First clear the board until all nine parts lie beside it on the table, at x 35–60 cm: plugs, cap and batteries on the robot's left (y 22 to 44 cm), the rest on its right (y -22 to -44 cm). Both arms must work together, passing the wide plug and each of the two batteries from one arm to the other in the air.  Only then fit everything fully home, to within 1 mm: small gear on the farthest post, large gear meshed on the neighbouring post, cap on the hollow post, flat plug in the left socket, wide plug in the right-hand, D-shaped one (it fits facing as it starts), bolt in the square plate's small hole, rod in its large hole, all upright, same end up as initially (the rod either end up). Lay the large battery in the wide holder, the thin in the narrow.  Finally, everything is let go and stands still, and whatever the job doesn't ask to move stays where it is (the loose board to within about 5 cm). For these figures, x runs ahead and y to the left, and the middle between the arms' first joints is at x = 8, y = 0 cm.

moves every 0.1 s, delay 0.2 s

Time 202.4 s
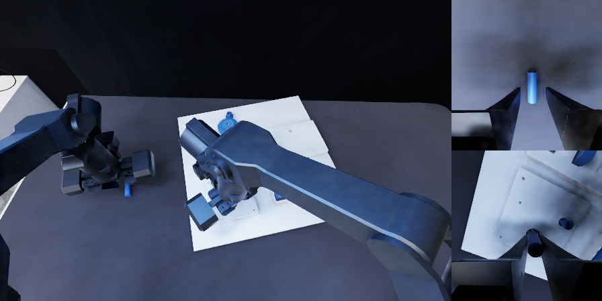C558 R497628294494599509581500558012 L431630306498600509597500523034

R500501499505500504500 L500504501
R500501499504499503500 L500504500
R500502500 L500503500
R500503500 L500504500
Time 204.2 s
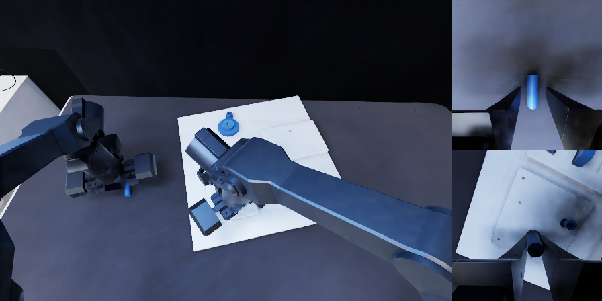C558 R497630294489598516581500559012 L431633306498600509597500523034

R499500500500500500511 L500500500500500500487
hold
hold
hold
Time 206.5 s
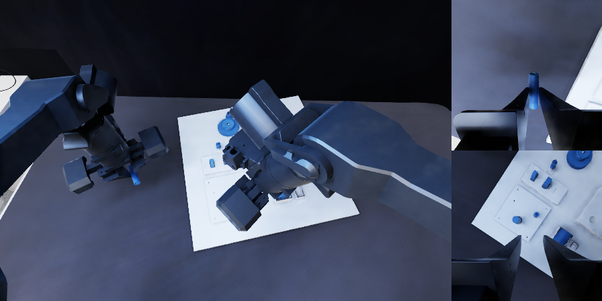C558 R511606296477594524572500569029 L442615306495600508587500549011

R578501523500525500500
R588502517500528500500
R593503509500530500500
R592505500500530500500
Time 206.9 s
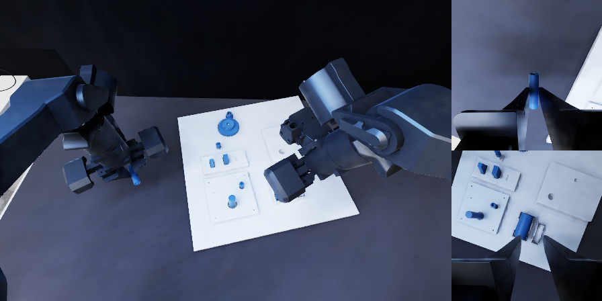C558 R536606304484594529588500547029 L442615306495600508587500549011

R587506491500529500500
R576505484500526500500
R562504481500522500500
R545505483500517500500
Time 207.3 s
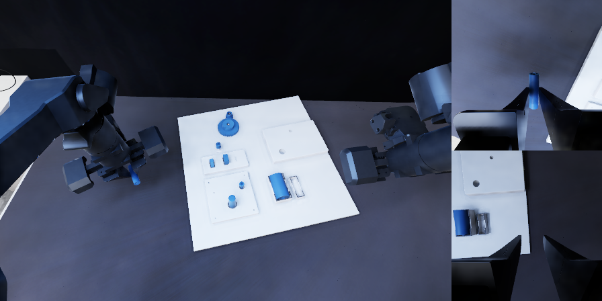C558 R572608303498594533600500508029 L442615306495600508587500549011

R526503489500511500500
R510501495501504500500
hold
hold
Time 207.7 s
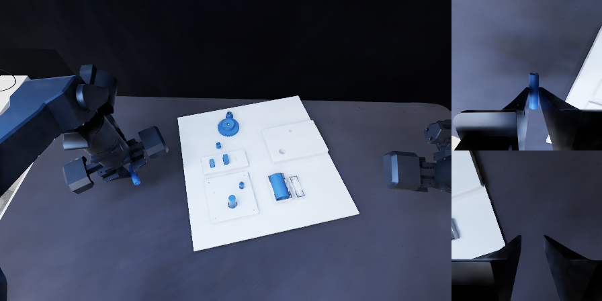C558 R587609298505594533599500487029 L442615306495600508587500549011

hold
hold
L504500502
L514499508500501500500
L531498517500503500500
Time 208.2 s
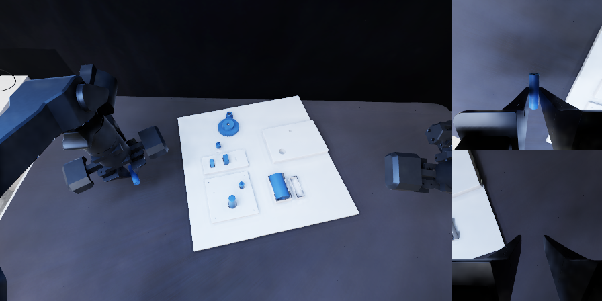C558 R588609297505594533599500487029 L442615306495600508588500548011

L547498523500505499500
L563499525500507499500
L576499522500507499500
L588501516500508500500
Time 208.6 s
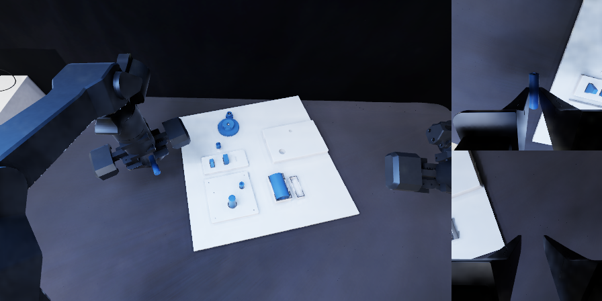C558 R588609297505594533599500487029 L456615313496600508590500544011

L595503507500508500500
L599505496500509499500
L597507486500508499500
L591508477500507500500
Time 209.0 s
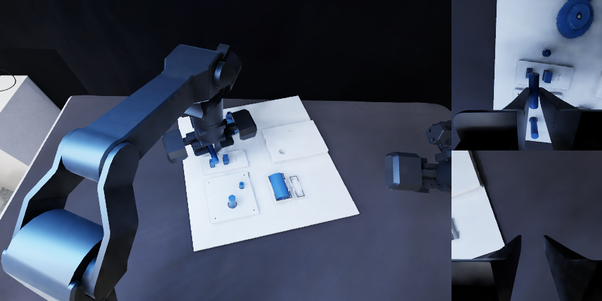C558 R588609297505594533599500487029 L491616318497600508594500533011

L581508470500507500500
L567508470501506499500
L548507475501504499500
L527505484
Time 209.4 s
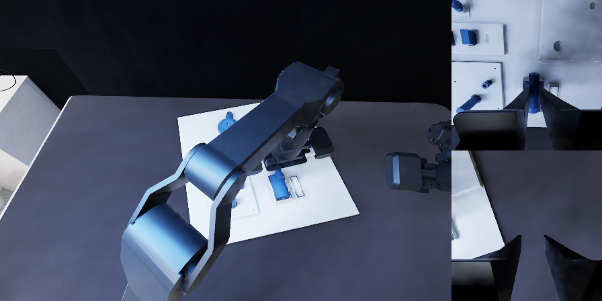C558 R588609297505594533599500487029 L530620307498600508598500521011

L510502494
hold
hold
hold
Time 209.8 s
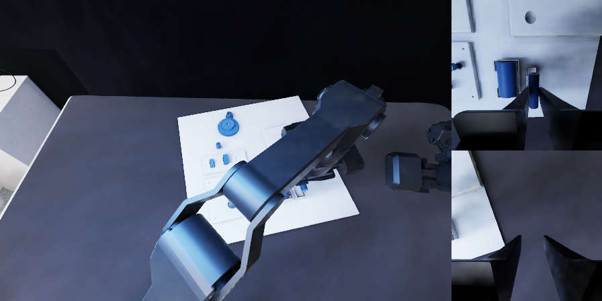C558 R588609297505594533599500487029 L536621303498600509598500520011

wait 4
L500501499
L500504500
L500505500
L500504500
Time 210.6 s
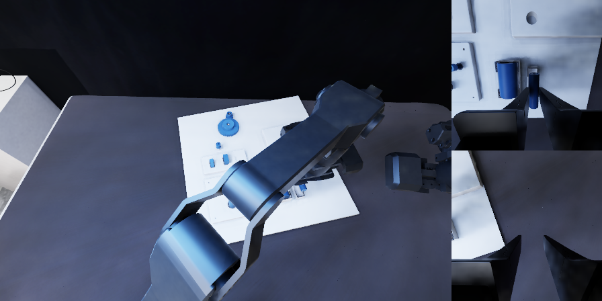C558 R588609297505594533599500487029 L536622304498600509598500520011

L501504500500501500500
L501504500
L500505501
L500505501
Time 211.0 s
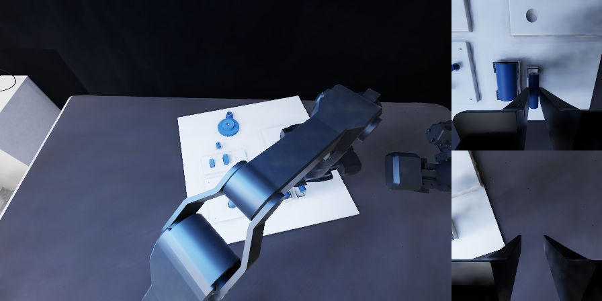C558 R588609297505594533599500487029 L536623304498600509598500520011

L500504500
L501505500
L500505500
L500504500
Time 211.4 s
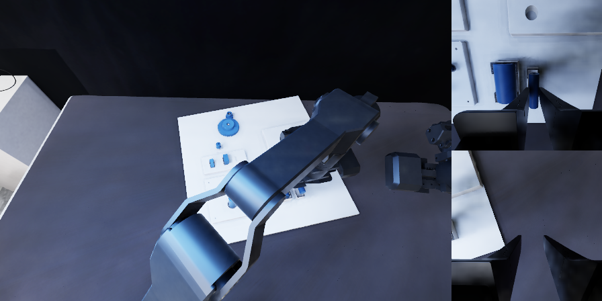C558 R588609297505594533599500487029 L536625303498600509598500520011

L500505499
L500505500
L500503501
L500503501
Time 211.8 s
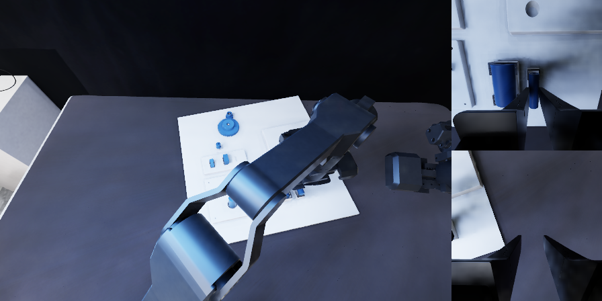C558 R588609297505594533599500487029 L536627303498600509598500520011

L500505500
L501503500
hold
L500502500
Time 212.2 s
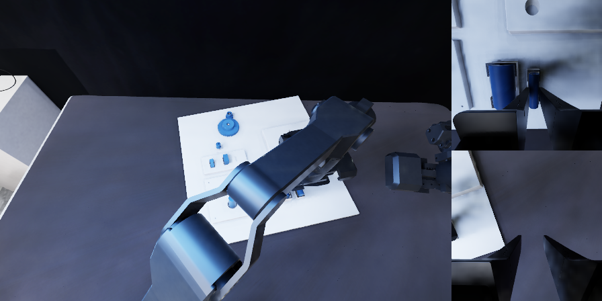C558 R588609297505594533599500487029 L536629303498600509598500520011

L500502500
L500503500
L500503500
L500504500
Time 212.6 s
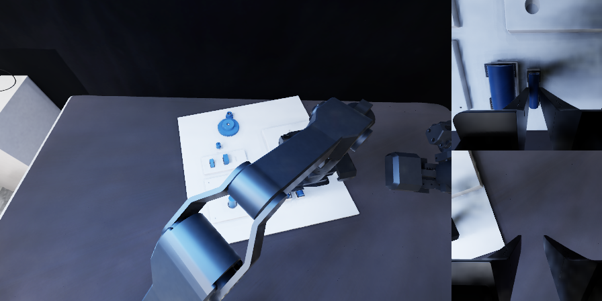C558 R588609297505594533599500487029 L536629304498600509598500520011

L500503500
hold
hold
hold
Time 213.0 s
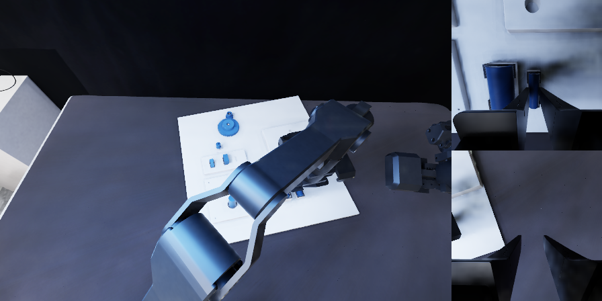C558 R588609297505594533599500487029 L536630304498600509598500520011

hold
L500500500499500500512
L501501500499500500512
L501500500500500500509
hold
